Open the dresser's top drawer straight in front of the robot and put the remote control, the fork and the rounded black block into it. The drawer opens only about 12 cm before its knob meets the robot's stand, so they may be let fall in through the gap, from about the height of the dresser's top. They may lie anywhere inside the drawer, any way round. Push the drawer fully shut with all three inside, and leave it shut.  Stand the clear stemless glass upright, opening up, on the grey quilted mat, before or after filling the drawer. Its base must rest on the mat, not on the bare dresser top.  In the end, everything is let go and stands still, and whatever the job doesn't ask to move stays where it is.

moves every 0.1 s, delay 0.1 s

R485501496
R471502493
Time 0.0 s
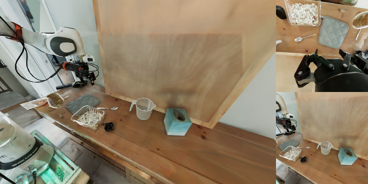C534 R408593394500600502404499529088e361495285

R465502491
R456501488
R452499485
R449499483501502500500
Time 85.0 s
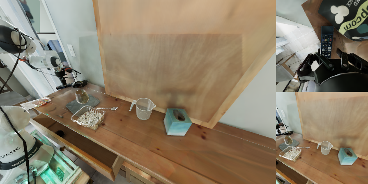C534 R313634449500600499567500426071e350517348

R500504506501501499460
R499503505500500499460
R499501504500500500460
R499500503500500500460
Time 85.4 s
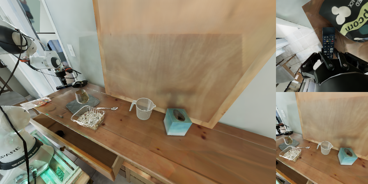C534 R313635451500600501567500425042e350518349

R499500501500500500460
R500500500500500500460
R500500499500500500460
hold
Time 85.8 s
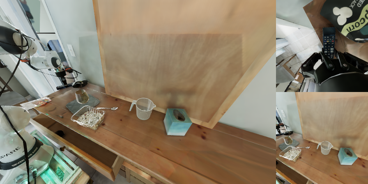C534 R313635451500600501567500425042e349518349

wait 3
R495497496
R490494493
R489483492
R490472492
R495461493
R499453493
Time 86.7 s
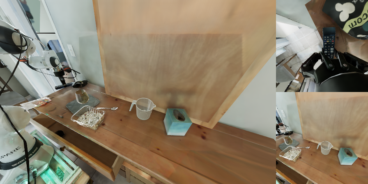C534 R310633451500600501567501425042e349517349

R501462493
R502473492
R502485491
R501492491
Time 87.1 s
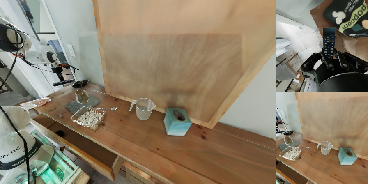C534 R310624452500600502567502425042e349515346

R501493491
R501493492
R501493493
R501493494
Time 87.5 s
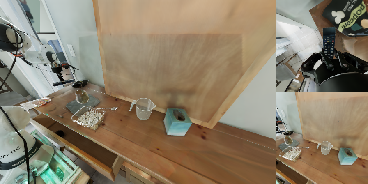C534 R310624451500600501567501425042e349515346

R501495496
R502498497
R502501497
R501502498
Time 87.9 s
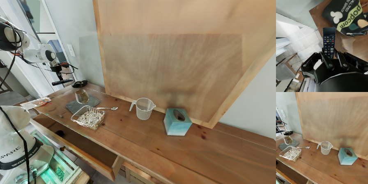C534 R310622450501600501567500425042e350514345

R500502499
hold
hold
hold
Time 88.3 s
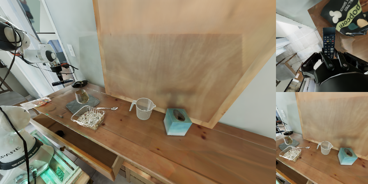C534 R311623449501600500566500425042e350513344

hold
R500481498500501500490
R501463494500502499490
R506445483499505498490
R510435473499508497490
R515449463499511496490
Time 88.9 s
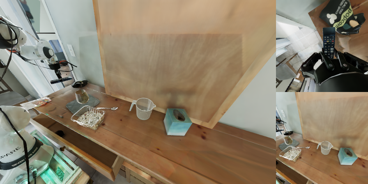C534 R311613447501600500564500424042e351510340

R520469455499513495490
R523488450498514494490
R520499459498511494490
R521502460499511494490
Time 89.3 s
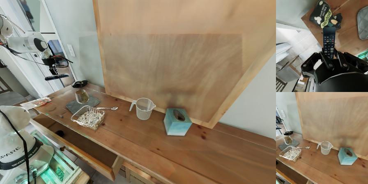C534 R315602436504600499554497416042e354503329

R522501460500512494490
R523500457500513493490
R519498464501511494490
R520497463501511494490
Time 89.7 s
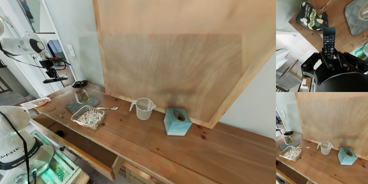C534 R321603424509600496543493410042e356500321

R520496461501511494490
R522497457501512494490
R518496464501510494490
R517497462501511494490
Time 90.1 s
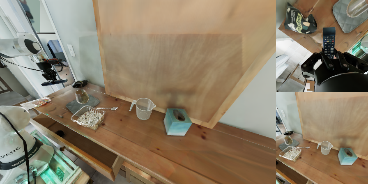C534 R326604413513599495532491406042e358497312

R516497460501512494490
R517499456501513493490
R514498464501510494490
R512499462501511493490
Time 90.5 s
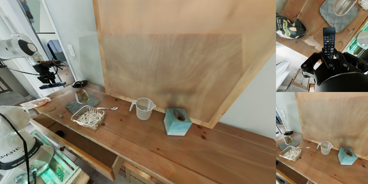C534 R331605402517598492519489402042e360495303

R511500460502512493490
R510502456502514492490
R508501466502510494490
R506502465503511493490
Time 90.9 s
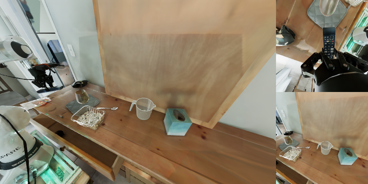C534 R334607390522597490506488401042e361495294

R504504464503512492490
R502506458504514491490
R500503469503510493490
R499504468504510493490
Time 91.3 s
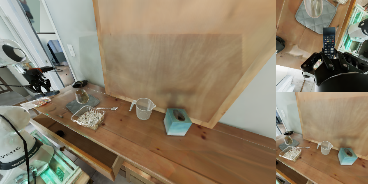C534 R335610378527596488492490401042e362495287

R498505466504512493490
R497508460503514492490
R496505468503510494490
R494507466503511495490
